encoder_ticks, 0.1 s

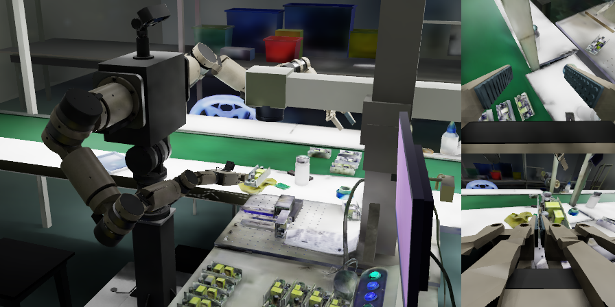R joints 142 -72 -3 97 9 -12 -138, 355 26 118, 25 92 -30, 97 -25 4, 3. L joints -134 -54 126 -96 -44 68 -7, 642 457 205, 66 -26 -71, -44 -90 -8, 74. Camera 898 -1615 833, -32 88 -34, 94 34 0
3668,1224,2013,3150,2153,1913,480,3,523,1431,3479,961,1553,2823,1969,74

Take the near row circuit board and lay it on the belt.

3686,1248,1988,3145,2203,1967,461,0,523,1431,3479,961,1553,2823,1969,74
